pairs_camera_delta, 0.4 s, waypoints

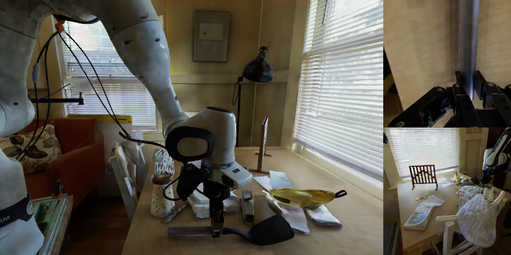R 68 291 539, 0 98 21, 3 -21 98, 20. Camera 424, 1 -98 -21

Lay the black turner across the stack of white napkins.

position x=-1 y=-89 z=-7 rotation rx=-0.4 ry=-4.5 rz=-0.6 grip=-19
